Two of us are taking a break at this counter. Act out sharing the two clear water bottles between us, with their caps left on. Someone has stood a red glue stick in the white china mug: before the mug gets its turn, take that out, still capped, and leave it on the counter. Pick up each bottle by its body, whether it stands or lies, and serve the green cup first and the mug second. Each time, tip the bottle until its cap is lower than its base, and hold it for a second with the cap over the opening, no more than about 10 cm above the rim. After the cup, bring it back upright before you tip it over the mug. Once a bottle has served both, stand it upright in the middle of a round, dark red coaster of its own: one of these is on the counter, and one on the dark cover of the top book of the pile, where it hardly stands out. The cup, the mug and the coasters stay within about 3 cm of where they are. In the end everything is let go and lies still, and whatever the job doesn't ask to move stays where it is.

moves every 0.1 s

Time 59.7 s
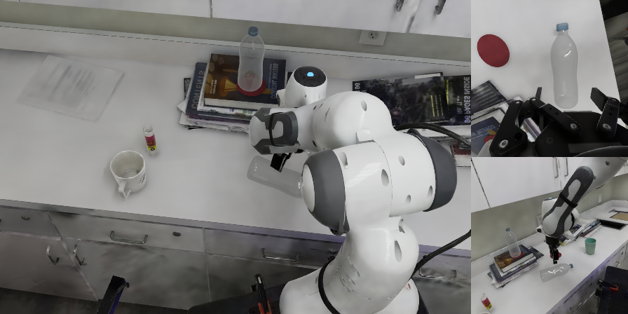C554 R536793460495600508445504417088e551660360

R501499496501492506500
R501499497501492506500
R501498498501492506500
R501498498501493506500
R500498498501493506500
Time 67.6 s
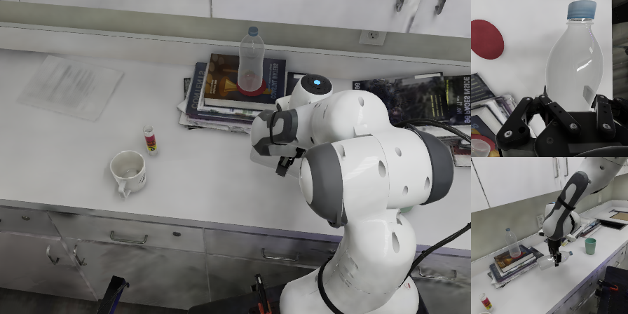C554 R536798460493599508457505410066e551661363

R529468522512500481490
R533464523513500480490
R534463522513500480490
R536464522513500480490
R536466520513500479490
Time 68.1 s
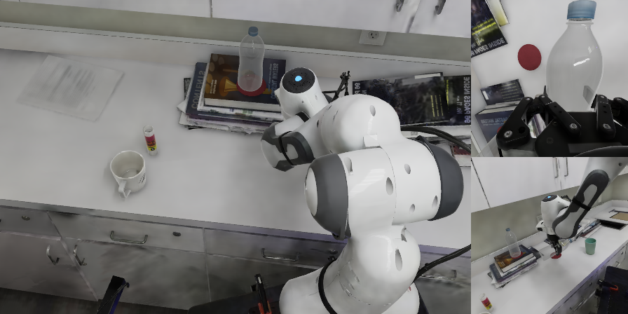C554 R549786467520595523463529412066e552659357

R537468518512500479490
R539469517511500478490
R541470515511501478490
R543471515512501478490
R544475512512500478490
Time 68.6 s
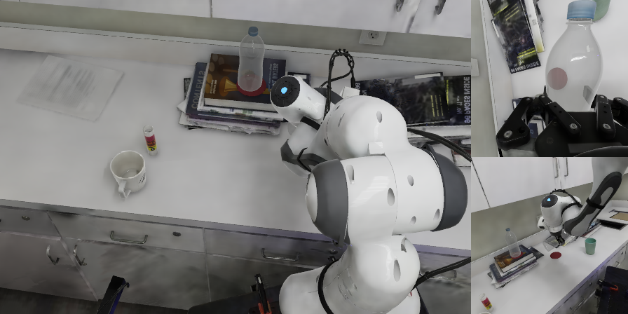C554 R565777473545581537475551418066e552659353

R545477511512500478490
R546482508511500478490
R546485505511500478490
R545489502511500479490
R545495500511499479490
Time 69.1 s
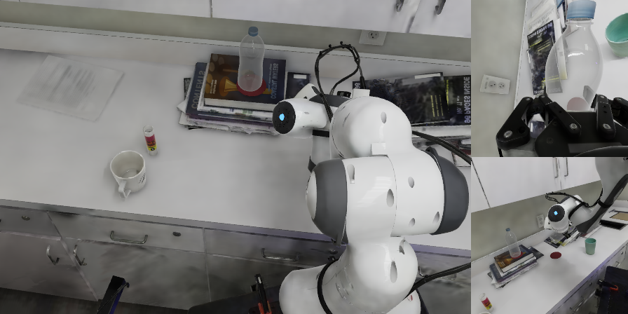C554 R584770475566558548494568427066e552659354

R544501497511499479490
R544505496510499479490
R540508495510499481490
R534510495508499484490
R528510496507499486490
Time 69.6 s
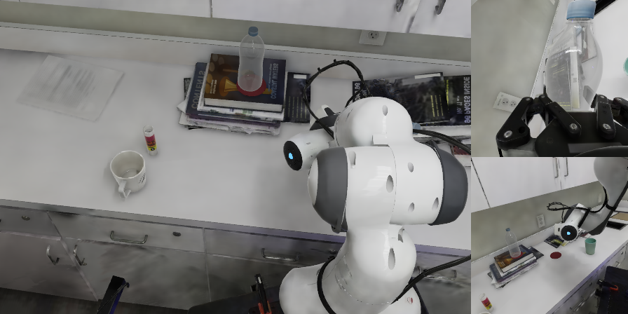C554 R601769473577532555514576437066e554660358

R518509497504500491490
R514509498503500493490
R513508498503500494490
R513508497503499494490
R513509496502500495490
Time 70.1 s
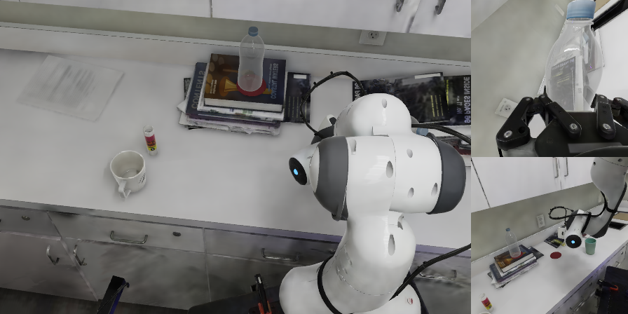C554 R607769473580520557522578441066e555661363

R512510496501500495490
R511509496501500496490
R510509496501500496490
R511509496501500496490
R508509496
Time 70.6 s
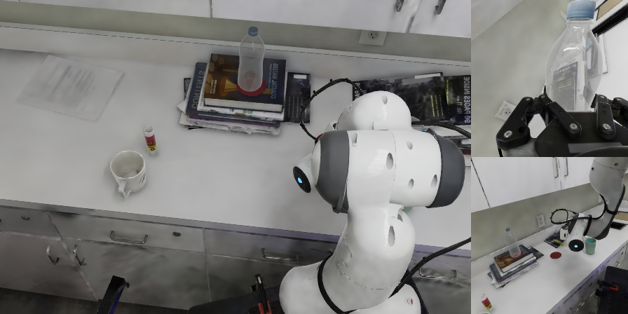C554 R610770472581514557527578443066e555661367

R506509497515503510490
R503508497530505522490
R502507498542507530490
R502507497547508534490
R502508497550509536490
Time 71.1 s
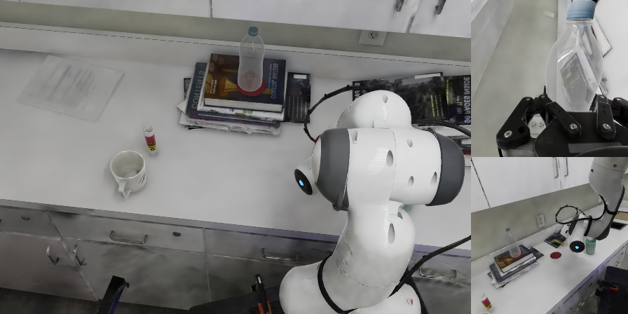C554 R611770472581512557498598482066e556662368

R502508497551509537490
R502508497535506526490
R501508497519503515490
R501507497508501507490
R501507497503501503490
